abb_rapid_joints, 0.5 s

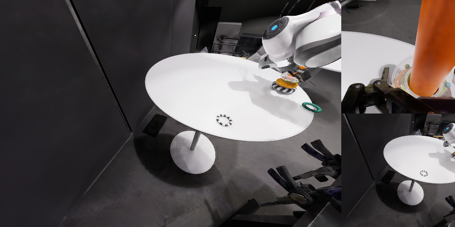R joints -7 39 -5 -107 -63 119 -41, 546 -297 69, -21 -79 -57, -97 25 0, 88. Camera 353 496 329, 62 -30 -73, -43 -90 1
MoveAbsJ [-6.9,38.6,-5.2,-106.7,-62.5,119.4,-41.0], vmax, fine, tool0;
g_MoveTo 87.6;

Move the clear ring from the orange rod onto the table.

MoveAbsJ [-6.8,38.2,-5.2,-107.1,-62.5,119.2,-40.9], vmax, fine, tool0;
g_MoveTo 44.5;
